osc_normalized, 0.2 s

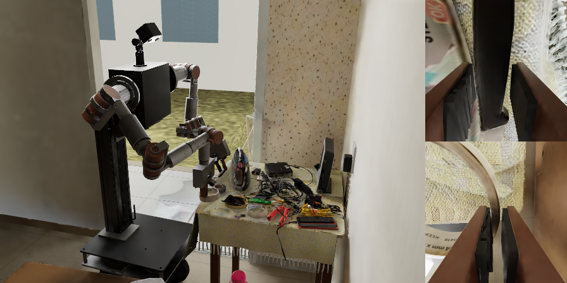R 391 -275 81, -1 -1 -100, -2 -100 1, 6. L 353 105 33, 45 -8 -89, -89 -1 -45, 24. Camera 933 -1683 876, -32 88 -34, 94 34 0

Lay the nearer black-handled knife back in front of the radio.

[0.000, 0.000, 0.000, 0.000, 0.000, 0.000, 1.00, 0.000, 0.000, -0.010, 0.000, 0.000, 0.000, 0.54]
